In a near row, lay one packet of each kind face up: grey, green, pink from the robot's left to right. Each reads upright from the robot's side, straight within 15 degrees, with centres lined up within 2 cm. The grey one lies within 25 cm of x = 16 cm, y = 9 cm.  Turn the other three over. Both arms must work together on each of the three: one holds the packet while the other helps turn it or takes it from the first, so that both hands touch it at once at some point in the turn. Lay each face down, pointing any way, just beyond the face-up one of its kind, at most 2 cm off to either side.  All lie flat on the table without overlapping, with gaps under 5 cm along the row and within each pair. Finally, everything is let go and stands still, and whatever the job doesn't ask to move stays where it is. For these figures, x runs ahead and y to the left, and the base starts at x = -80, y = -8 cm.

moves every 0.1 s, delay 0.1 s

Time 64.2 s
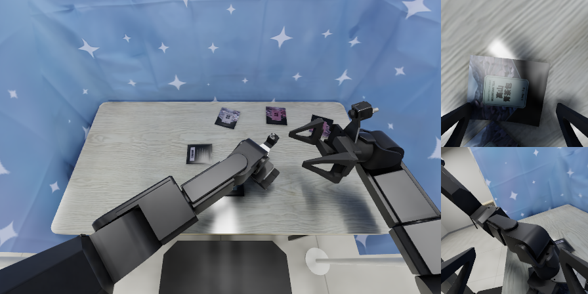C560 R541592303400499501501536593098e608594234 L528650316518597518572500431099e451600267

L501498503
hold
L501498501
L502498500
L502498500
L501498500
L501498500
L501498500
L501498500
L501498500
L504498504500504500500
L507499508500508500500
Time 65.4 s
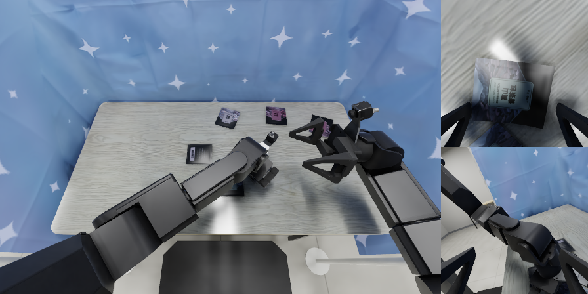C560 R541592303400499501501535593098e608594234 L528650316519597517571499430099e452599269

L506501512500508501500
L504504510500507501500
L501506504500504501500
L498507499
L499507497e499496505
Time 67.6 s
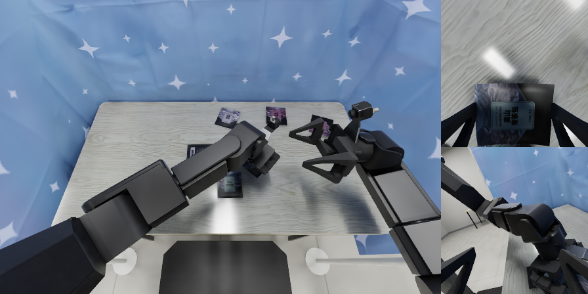C560 R541592303400499501501535593098e608594234 L529638320531593518572489432085e446596272

L484467484495482474500
L484464487495483474500
L481462492494482475500
L480463491492483475500
L480463492492484475500
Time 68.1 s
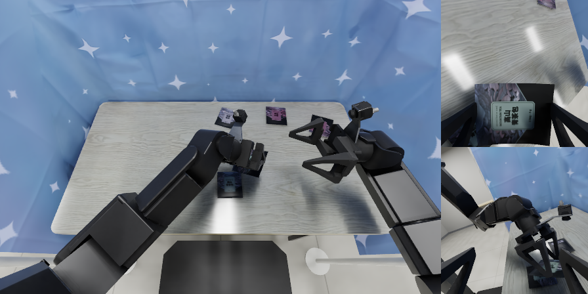C560 R541592303400499501501535593098e608594234 L522624313565573520574444463085e437604250

L478464492491484476500
R492499500 L477464492489485476500
R484499500 L480464491488486476500
R462499499 L481464492487487476500
R442498497500499501500 L484462491487489475500
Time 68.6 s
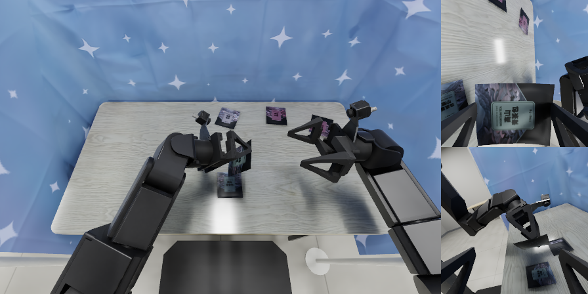C560 R537593304400503503503536593098e603596234 L513611309586547522548412498085e437608233

R437493495501498504500 L481463492486490477500
R445493496501498503500 L480464492485491476500
R458496498 L481465493487493477500
R464496498 L481469492487494479500e505500485
R472497498 L485476494491496486500e496498490
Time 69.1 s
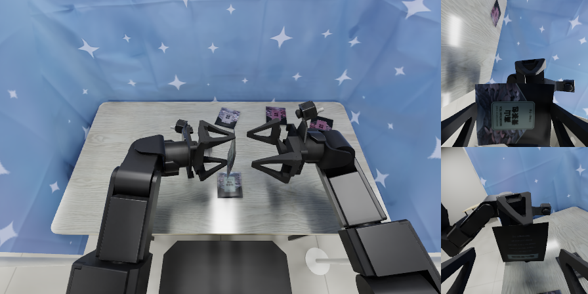C560 R515592303400501501501535594098e587605235 L506598305596517521511405528085e444610223

R477496499 L486484495495497493500
R485497499 L489490497498498497500
R490497499 L493492497e489497496
R493498498 L496494496e489497496
R493499499 L495496495
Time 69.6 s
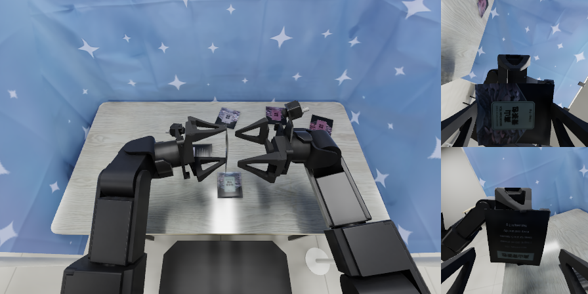C560 R509592303400500501501535594098e580607235 L503593305597507523498407537085e443610222

R493499499 L497495496
R493498499 L498495496
R495498499 L498496496
R497499499 L498498497
L498499499
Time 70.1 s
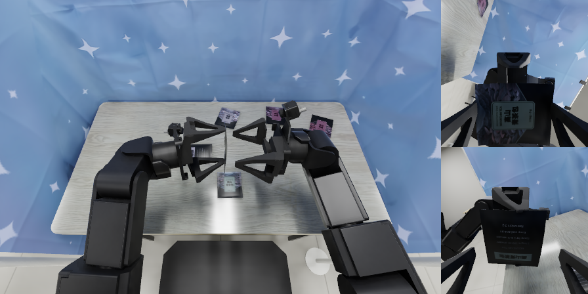C560 R508592303400499501501535594098e580607235 L503592304597508523499407536085e442610222

hold
hold
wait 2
R496499498
R493498495
R485497495
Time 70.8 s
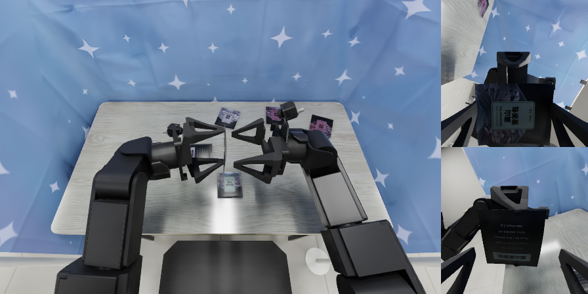C560 R506592302400500501501535594098e578607235 L503592304597508523499407536085e442609221

R480499495
R482497497
R488498498
R497500499
hold
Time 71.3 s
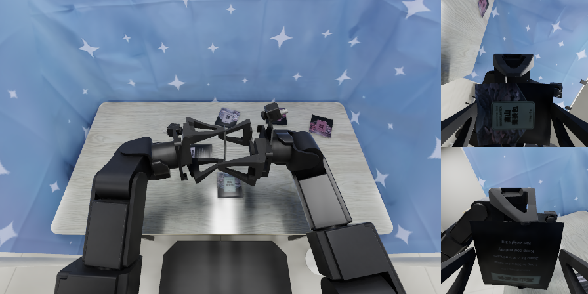C560 R499592301400500500500535594098e572609234 L503592304597508523499407536085e442609221

hold
hold
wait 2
R501499500500500500469
R501499500500500500469
R501499500500500500482
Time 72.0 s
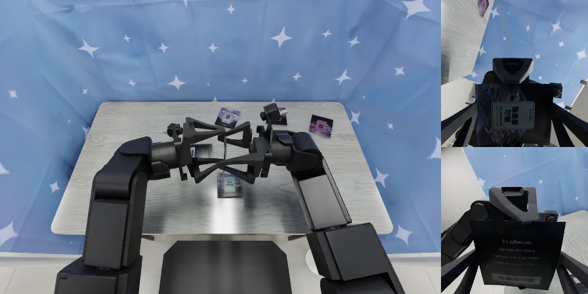C560 R499592301400500500500535594077e572609234 L503593304597508523499407536085e442609221

R501499500500500499491
R501500501500500499492
R501498501500500500492
hold
R500499501 L500499500500500500516
L500499500500500500516
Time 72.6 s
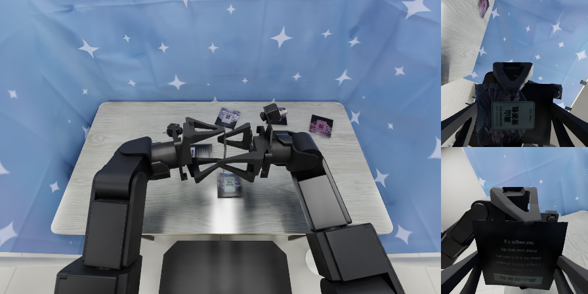C560 R499592301400500500500536593076e572609234 L503592304597508523499407536089e441609221

L496499500500500500511
L492499500
R500501501501500498490 L478499501
R501504502501500496490 L467499502e471493496
R503513508503500488490 L470501503e471492496
